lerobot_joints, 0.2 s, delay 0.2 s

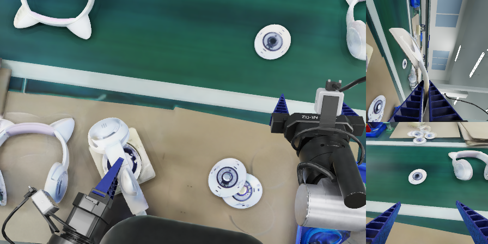R joints 3 -8 1 -120 -14 55 -95, 435 -218 140, 81 13 -58, 13 -99 -3, 103. L joints 37 30 -40 -116 42 -33 37, 245 117 190, 97 -23 -9, 10 5 99, 10. Camera 139 -17 1160, 20 3 -98, 16 -99 0
{"right_j1.pos": 2.9, "right_j2.pos": -7.9, "right_j3.pos": 1.1, "right_j4.pos": -120.1, "right_j5.pos": -13.7, "right_j6.pos": 55.3, "right_j7.pos": -94.6, "right_grip.pos": 100, "left_j1.pos": 37.2, "left_j2.pos": 30.4, "left_j3.pos": -39.9, "left_j4.pos": -115.9, "left_j5.pos": 41.7, "left_j6.pos": -33.3, "left_j7.pos": 36.7, "left_grip.pos": 10}

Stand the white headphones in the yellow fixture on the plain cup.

{"right_j1.pos": 2.9, "right_j2.pos": -7.9, "right_j3.pos": 1.1, "right_j4.pos": -120.1, "right_j5.pos": -13.7, "right_j6.pos": 55.3, "right_j7.pos": -94.6, "right_grip.pos": 100, "left_j1.pos": 35.8, "left_j2.pos": 30.0, "left_j3.pos": -40.3, "left_j4.pos": -113.2, "left_j5.pos": 41.4, "left_j6.pos": -34.5, "left_j7.pos": 35.7, "left_grip.pos": 0}
